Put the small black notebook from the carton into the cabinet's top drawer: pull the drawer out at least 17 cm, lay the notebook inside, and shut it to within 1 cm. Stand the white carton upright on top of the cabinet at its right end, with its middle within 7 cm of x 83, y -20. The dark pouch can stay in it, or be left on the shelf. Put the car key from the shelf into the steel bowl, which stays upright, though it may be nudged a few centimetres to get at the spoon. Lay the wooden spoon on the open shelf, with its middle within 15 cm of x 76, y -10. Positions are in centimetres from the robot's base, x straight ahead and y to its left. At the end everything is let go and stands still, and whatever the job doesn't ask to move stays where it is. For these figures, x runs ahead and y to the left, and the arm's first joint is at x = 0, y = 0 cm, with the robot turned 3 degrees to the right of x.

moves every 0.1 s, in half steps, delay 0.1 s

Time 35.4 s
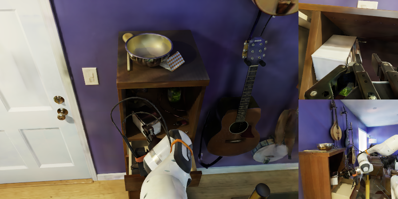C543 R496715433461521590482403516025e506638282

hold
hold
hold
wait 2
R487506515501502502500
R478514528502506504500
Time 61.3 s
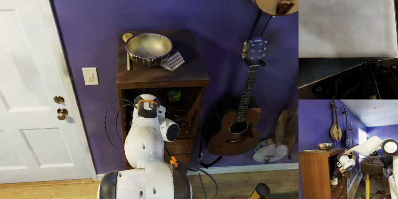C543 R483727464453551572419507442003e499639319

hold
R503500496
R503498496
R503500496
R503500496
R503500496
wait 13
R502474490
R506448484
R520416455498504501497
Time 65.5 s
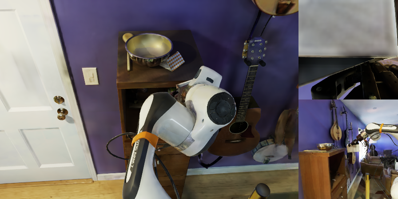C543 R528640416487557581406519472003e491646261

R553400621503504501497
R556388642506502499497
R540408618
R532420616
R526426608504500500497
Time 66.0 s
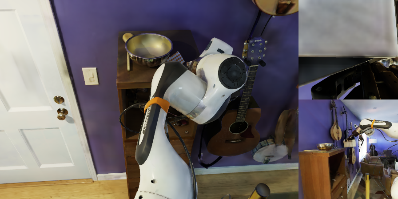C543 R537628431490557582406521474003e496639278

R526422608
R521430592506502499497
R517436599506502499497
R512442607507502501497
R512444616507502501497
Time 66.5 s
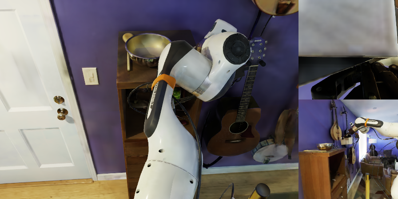C543 R542621444491556582406523474003e501636293

R508450603507500501497
R504458609505500502497
R498464614506498504497
R493466623507498505497
R492470606510498506497
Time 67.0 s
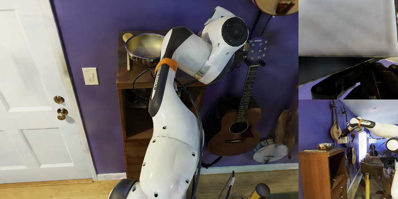C543 R544618459492556582407525474003e505637307

R486478609510498506497
R481482612511496508497
R478484620511496508497
R478482604511498508497
R477488607511498508497
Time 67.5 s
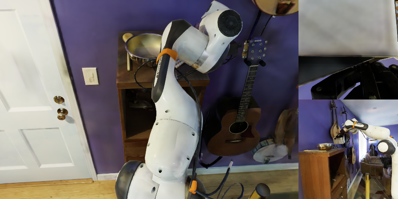C543 R543620474490556583407524473003e508640322

R472490612512496507497
R470492617512496507497
R472488603512498507497
R462494601511498514497
R453496599511496522497
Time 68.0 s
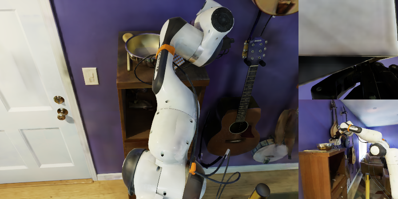C543 R541624488489555583407523472003e510646335

R447498597510496526497
R459492576511496522497
R460496564511496522497
R461496552510498524497
R458494547510498524497
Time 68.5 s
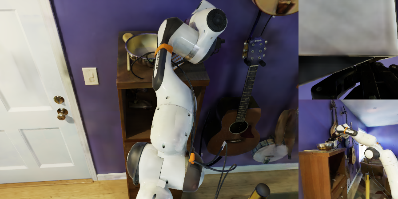C543 R535628500482553583405514471003e512653346

R461492543509498522497
R466490539510498520497
R472486534511498517497
R479488530510500515497
R484490526511500513497
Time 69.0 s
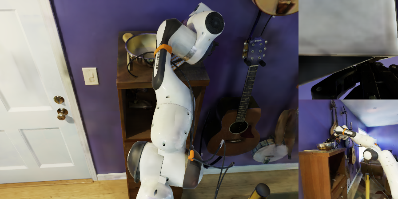C543 R531632504477551583405507470003e512656349

R485492525512500510497
R486496527512500510497
R485498525511500508497
R486496522511500508497
R485494520510500506497
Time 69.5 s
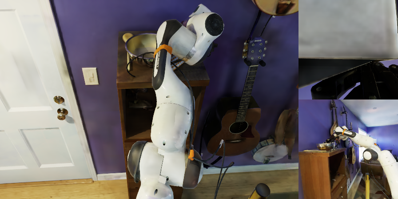C543 R530633505477551583405505470003e512656350

R485494520510500506497
R486494518510500506497
R486494518510500506517
R487494515507498505517
R491496509504498503515
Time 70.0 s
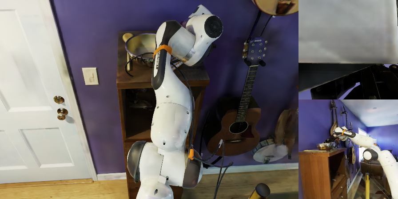C543 R530632506476548584405504470009e512656350

R495496504503500501507
R502496504
hold
hold
hold
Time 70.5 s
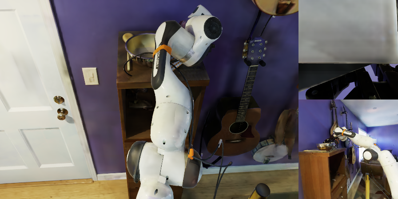C543 R529632507475546585405503470020e512656350

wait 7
R502472486
R507446472
R489440450497502499500
R473448431494506501500
R460464422490508503500
R450480411486510503500
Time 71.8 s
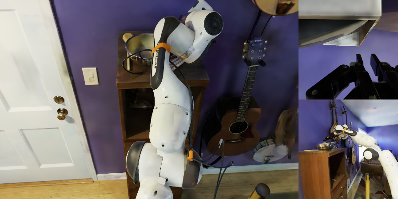C543 R527622503476543587405505471020e511654347

R446490404486512503500
R446498399486514503500
R445504396486516503500
R444510394486516503500
R444514394486516503500
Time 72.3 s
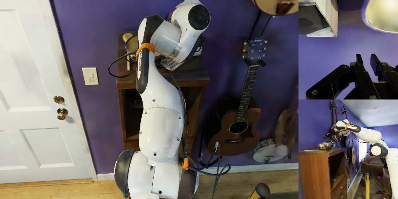C543 R516616491480547586403504475020e505645333

R442518395488516503500
R441522397488516503500
R439524398490514503500
R435526398490514503500
R435526398490514503500
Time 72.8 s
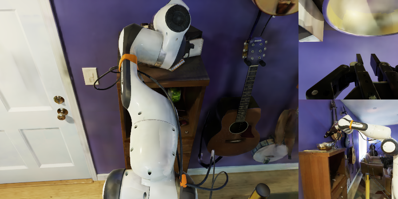C543 R504615477486551585402502482020e501638317

R436526400490514503500
R437524402492516502500
R439524403491516500500
R440524405491516500500
R442536408491516500500
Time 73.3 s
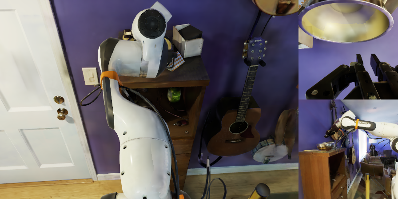C543 R491615463490554584401501488020e499636303

R446550408489518501500
R453560414488520499500
R468582431488520499500
R483596448488520499500
R497600462490520498500
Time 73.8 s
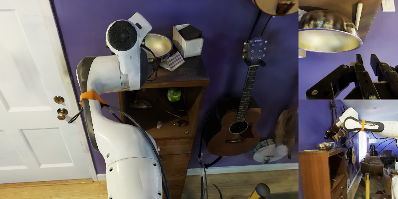C543 R479621451494557582400499494020e496636292

R505584473494518496500
R509572482496514497500
R514558487499512498500
R515550490501510497500
R515542490501510497500
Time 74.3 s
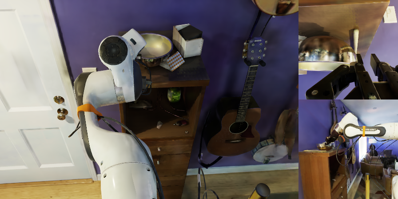C543 R477634450498561580400499498020e495637287

R513538489501508497500
R513532489501508497500
R513530489501508497500
R513528489501508497500
R511528490501508497500
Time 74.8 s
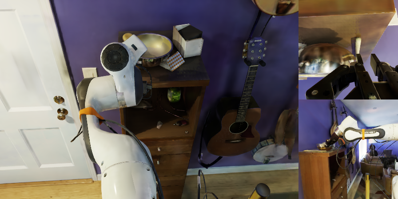C543 R478639451498561580400499499020e495637287

R510524488501508497500
R509518487501508497500
R509512487501508497500
R509510487501508497500
R509508487501508497500
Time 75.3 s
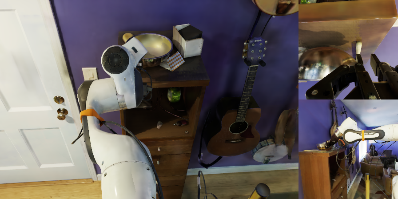C543 R478641451499561580400499499020e495637287

R507508488501506497500
R506506490
R504504494
hold
hold
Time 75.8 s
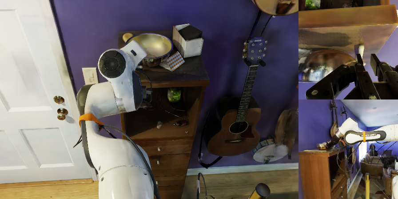C543 R479642449502560580400500502020e494637285

hold
R499498503
R499498503
R499498503
R499498503
R499498503
R499498503
R499498503
R500510522500496500505
R501518535502492499505
R502526546502490499500
R504526545500490500500
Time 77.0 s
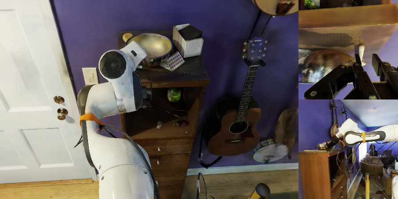C543 R479643451502559580400500502025e494637285

R501526539500490500500
R498520532500490500500
R494514525501492502500
R493512521499492503500
R494510519499492503500
